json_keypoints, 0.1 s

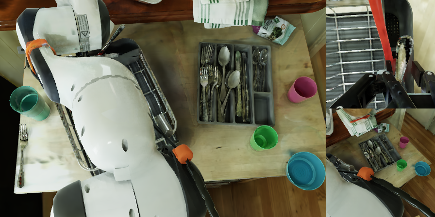R 567 295 196, -9 20 -98, 86 51 2, 32. Camera 188 -22 1022, 30 5 -95, 17 -99 0
{"arm": {"points": [577.8, 271.5, 312.7, 544.1, 281.9, 195.0, 589.1, 308.5, 196.1]}}

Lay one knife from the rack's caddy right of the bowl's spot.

{"arm": {"points": [575.3, 273.8, 310.8, 557.2, 289.3, 192.7, 575.0, 299.5, 193.1]}}
